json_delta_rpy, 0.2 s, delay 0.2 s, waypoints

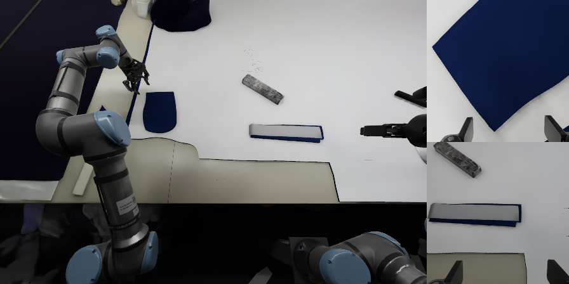R 374 -465 415, 47 -2 -88, -2 -100 2, 88. L 813 405 87, -13 -19 -97, -84 54 0, 78. Camera 121 1 875, 42 1 -91, 1 -100 -1

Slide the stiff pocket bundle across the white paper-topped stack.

{"left": {"position": {"x": 3.0, "y": -3.4, "z": -7.2}, "rotation": {"roll": 0.0, "pitch": 0.1, "yaw": -1.1}}}
